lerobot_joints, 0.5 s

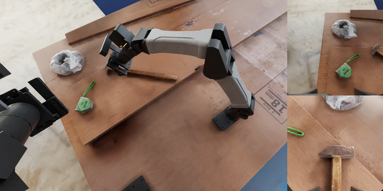R joints 31 140 121 -35 -9 -12, 489 21 37, 42 45 -79, 72 -69 -1, 60. L joints 0 75 80 -48 -1 -1, 340 303 246, 74 2 -67, 2 -100 0, 74. Camera 120 132 584, 31 -21 -93, -56 -83 0
{"right_j1.pos": 31.4, "right_j2.pos": 139.7, "right_j3.pos": 121.4, "right_j4.pos": -34.7, "right_j5.pos": -9.5, "right_j6.pos": -11.6, "right_grip.pos": 82, "left_j1.pos": 0.5, "left_j2.pos": 75.0, "left_j3.pos": 80.2, "left_j4.pos": -47.6, "left_j5.pos": -0.8, "left_j6.pos": -0.7, "left_grip.pos": 100}

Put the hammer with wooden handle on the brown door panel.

{"right_j1.pos": 31.6, "right_j2.pos": 141.3, "right_j3.pos": 122.7, "right_j4.pos": -32.4, "right_j5.pos": -8.8, "right_j6.pos": -10.4, "right_grip.pos": 84, "left_j1.pos": 0.5, "left_j2.pos": 75.0, "left_j3.pos": 80.2, "left_j4.pos": -47.6, "left_j5.pos": -0.8, "left_j6.pos": -0.7, "left_grip.pos": 100}
